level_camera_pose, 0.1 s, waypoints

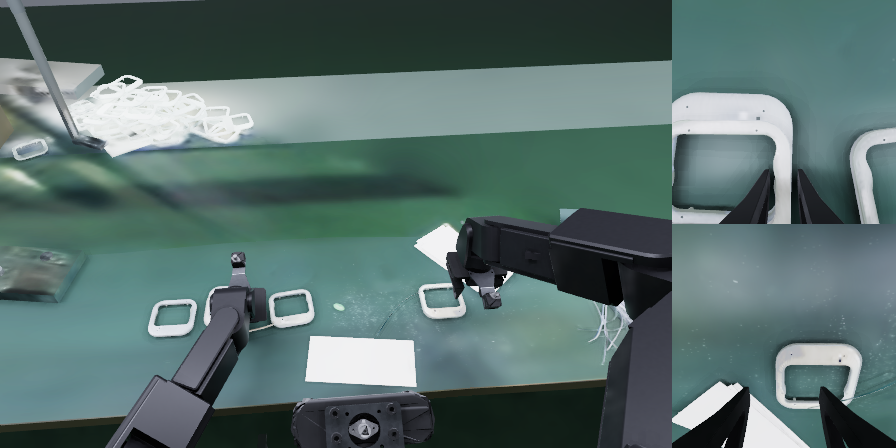R 262 779 609, 1 100 -1, -100 1 -8, 49. L -199 843 620, -4 83 55, 100 0 8, 20. Camera 858, -1 69 72, 100 1 0
R566695402501600499400501492049 L450711405496583555600500508020

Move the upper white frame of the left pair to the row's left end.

R567694402500600500400500493050 L450708406496587549600500508024
